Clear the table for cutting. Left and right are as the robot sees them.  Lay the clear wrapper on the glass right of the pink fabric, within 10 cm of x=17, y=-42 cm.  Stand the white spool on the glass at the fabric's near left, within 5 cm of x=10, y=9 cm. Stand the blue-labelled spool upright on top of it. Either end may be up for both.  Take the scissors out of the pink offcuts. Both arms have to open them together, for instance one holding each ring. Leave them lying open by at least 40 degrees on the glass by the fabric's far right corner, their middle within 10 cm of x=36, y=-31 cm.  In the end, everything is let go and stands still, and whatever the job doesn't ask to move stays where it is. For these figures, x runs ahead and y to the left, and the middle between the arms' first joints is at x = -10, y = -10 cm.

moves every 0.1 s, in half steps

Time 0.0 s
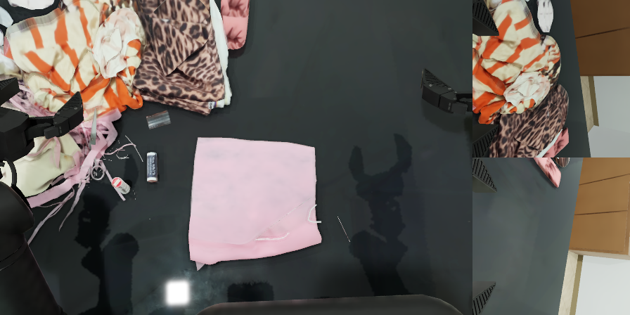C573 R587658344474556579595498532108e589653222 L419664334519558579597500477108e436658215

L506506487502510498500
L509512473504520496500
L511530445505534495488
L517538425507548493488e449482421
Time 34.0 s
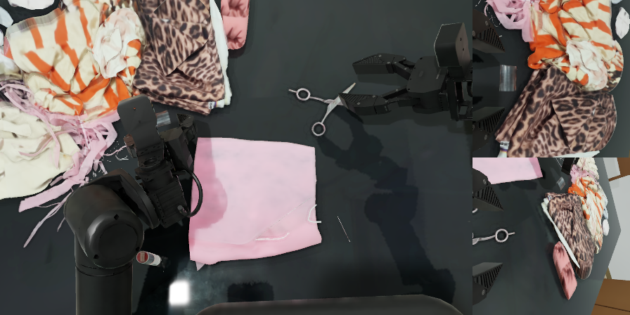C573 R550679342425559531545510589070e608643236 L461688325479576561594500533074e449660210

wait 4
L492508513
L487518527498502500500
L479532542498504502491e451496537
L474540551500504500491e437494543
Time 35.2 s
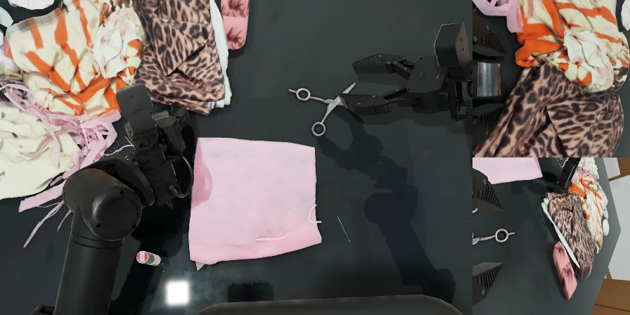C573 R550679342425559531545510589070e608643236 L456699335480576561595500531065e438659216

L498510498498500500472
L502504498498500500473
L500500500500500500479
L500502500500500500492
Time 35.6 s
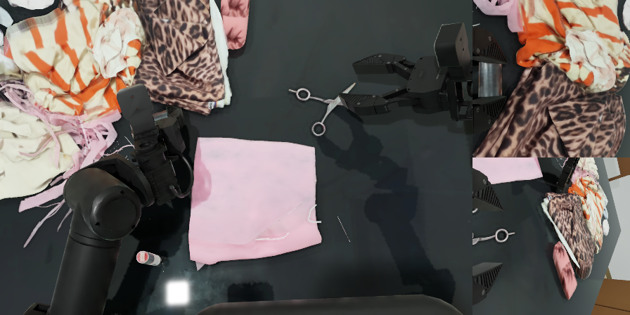C573 R550679342425559531545510589070e608643236 L456700335480577561595500531045e436658217

L500502498500500500493
L500502498500500500493
L500502498500500500494
L500502498500500500504
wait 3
L504484498
L506466497
L521440496500502498500
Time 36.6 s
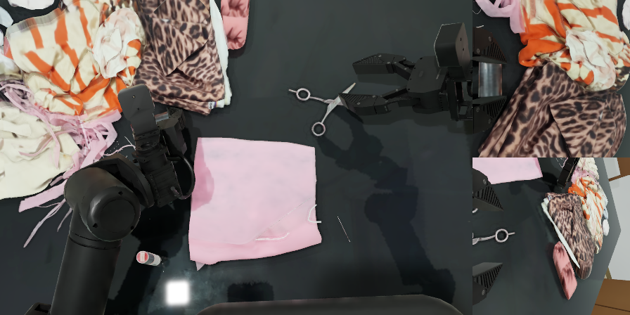C573 R550679342425559531545510589070e608643236 L458697333480577560595501530045e436658217

L531426496502504498500e500498520
L568442486506520499500e481496508
L596468473508536499500
L624488458506546497500
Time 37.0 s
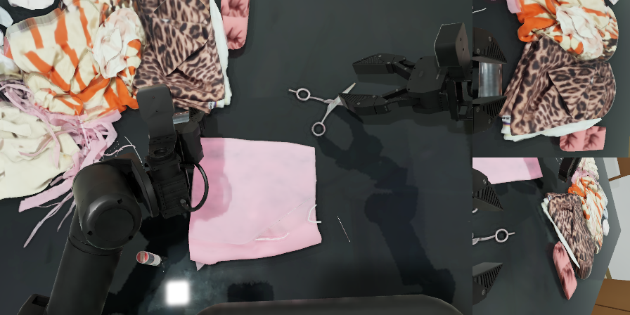C573 R550679342425559531545510589070e608643236 L473688329492575565599499514045e434658218

L630496453504546496500
L633498451504546498500
L633496451506548499500
L632492453508548499500
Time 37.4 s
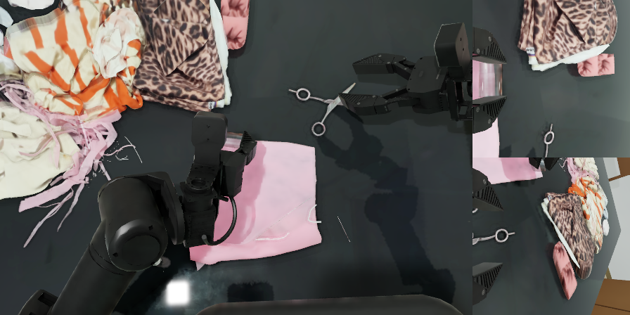C573 R550679342425559531545510589070e608643236 L499689318515573566598498481045e431657219

L632492453506546499500
L634494453506546497500
L632496457506548497500
L630498455506548499500
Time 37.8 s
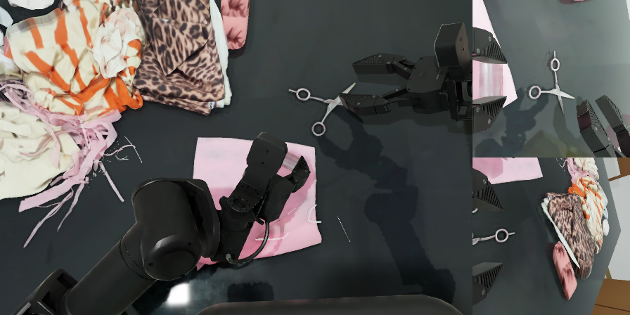C573 R550679342425559531545510589070e608643236 L526688308538570560586497449045e432656226

L628496457506546499500
L632496453506546499500e540494557
L630496455508546499500e545490562
L628496455506546499500
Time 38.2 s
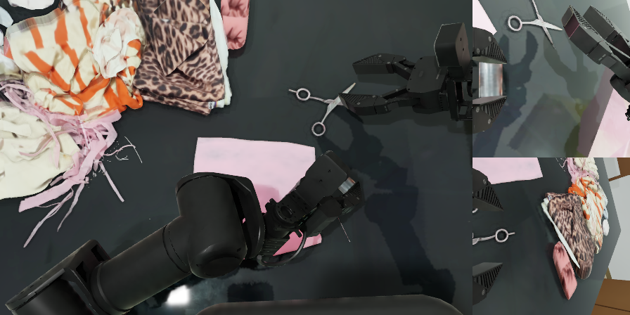C573 R550679342425559531545510589070e608643236 L553688298557568547565498424045e439655237

L622498458506544499500
L596510471506532499500
L573526478504522500500
L546542485502510502500
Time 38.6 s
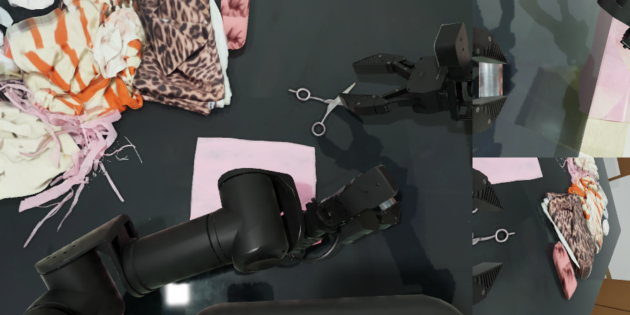C573 R550679342425559531545510589070e608643236 L571692291566566536548500412045e447652246

L533544492
L517542496
L511534495
L504516500500500500525
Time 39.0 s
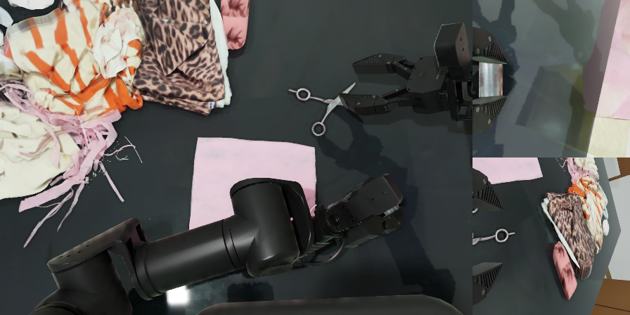C573 R550679342425559531545510589070e608643236 L574699290566566536547500412046e449652246

L502504500500500500525
L502496502500500498520
L502496502500500498507
hold
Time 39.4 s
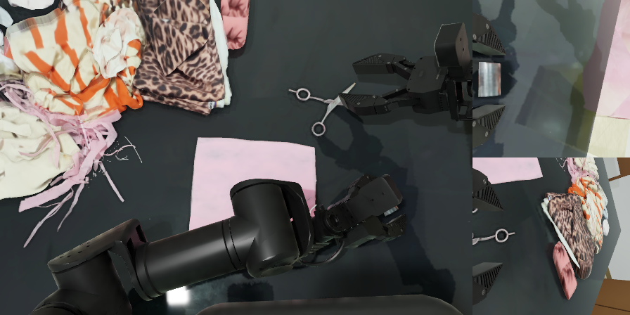C573 R550679342425559531545510589070e608643236 L574699290566566535547500412068e449652246

hold
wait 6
L502480500
L500460500
L489434495
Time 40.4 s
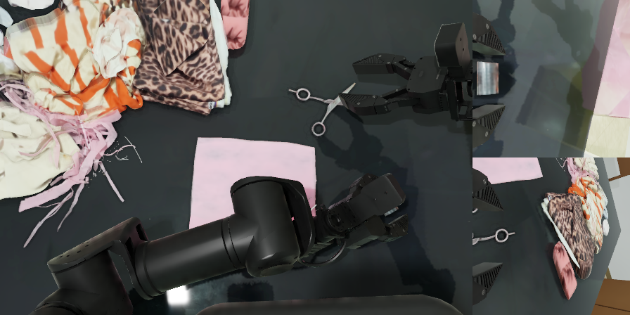C573 R550679342425559531545510589070e608643236 L574695289566566535547500412068e449652246

L475422491
L446428476
L426438461
L436458464
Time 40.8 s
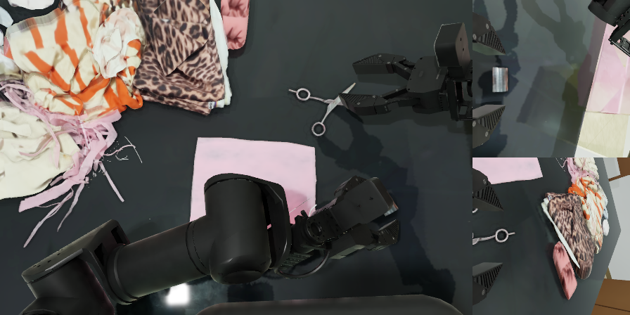C573 R550679342425559531545510589070e608643236 L563682284566566535547500412068e442653244

L458466477
L479484489
L492496497
hold
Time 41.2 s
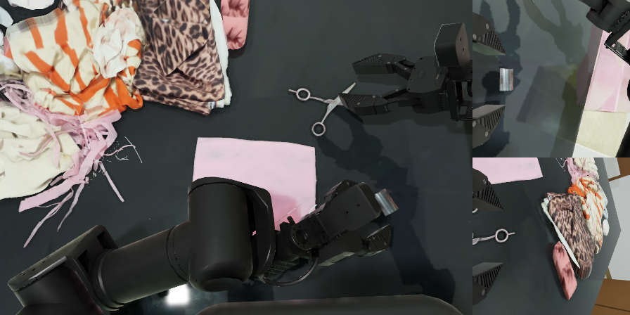C573 R550679342425559531545510589070e608643236 L559679282567566535547500412068e438653242

hold
hold
hold
hold
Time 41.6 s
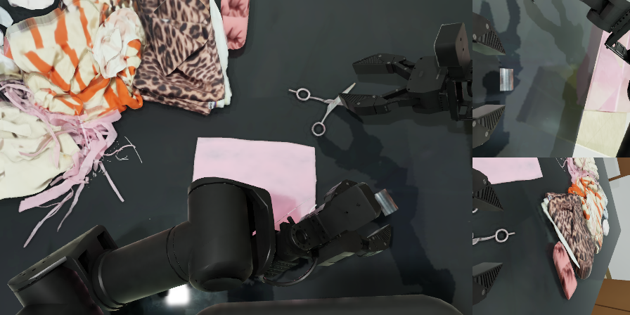C573 R550679342425559531545510589070e608643236 L559679282567566535547500412068e438653242

hold
hold
hold
hold
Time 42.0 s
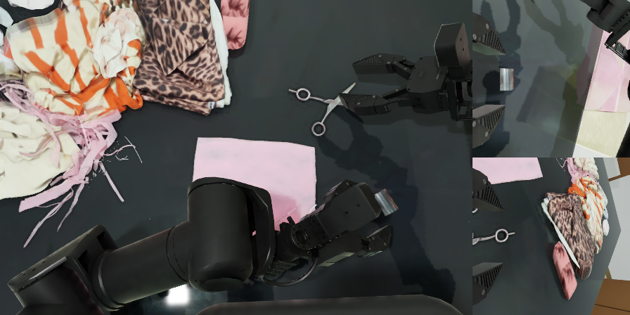C573 R550679342425559531545510589070e608643236 L559679282567566535547500412068e438653242

hold
hold
hold
hold
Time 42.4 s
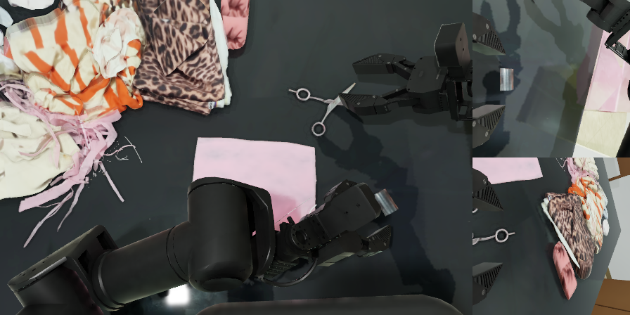C573 R550679342425559531545510589070e608643236 L559679282567566535547500412068e438653242

done
